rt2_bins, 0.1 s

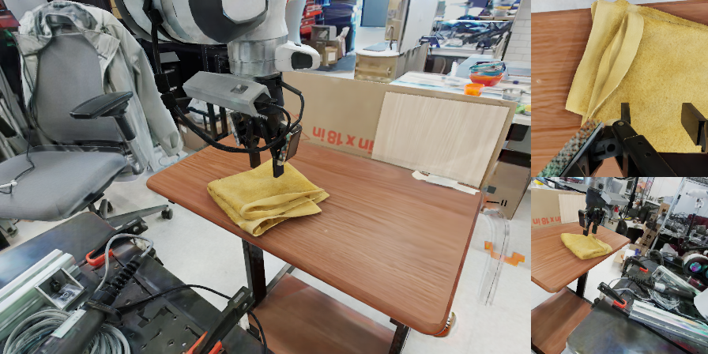R 538 1 72, 0 0 -100, -1 100 0, 52. Camera 191 -323 349, 61 58 -53, 66 -75 -6

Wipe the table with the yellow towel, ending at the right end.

0 128 128 121 128 128 128 103
